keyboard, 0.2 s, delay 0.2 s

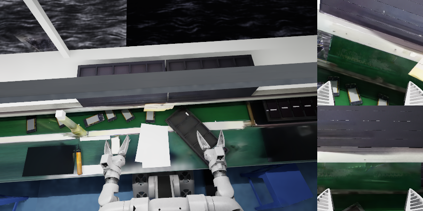R 272 1113 327, -4 32 95, 100 -1 5, 119. L -246 1136 291, -3 37 93, 94 -30 15, 119. Camera 1540, -1 91 40, 100 1 0

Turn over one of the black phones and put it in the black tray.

R> a8 f25 w11 k5 q6 j5 x19 L> a15 f41 w29 k3 q2 j1 x28
